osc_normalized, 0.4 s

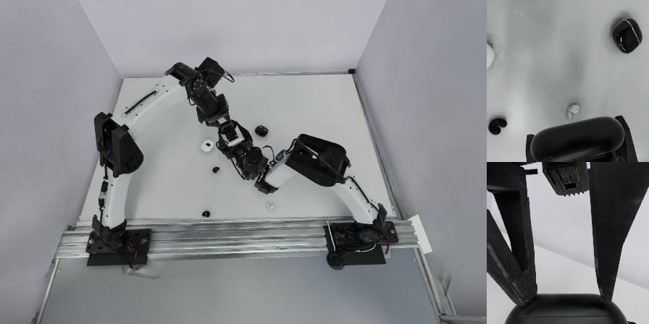R 350 35 141, 91 41 11, 37 -90 23, 68. L 358 51 179, 8 -37 -93, 20 -90 38, 37. Camera -197 -12 876, 49 0 -87, -3 -100 -2

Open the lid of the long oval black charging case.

[0.003, -0.003, 0.003, 0.000, 0.000, 0.000, -0.22, -0.001, -0.003, 0.002, 0.000, 0.000, 0.000, 0.23]
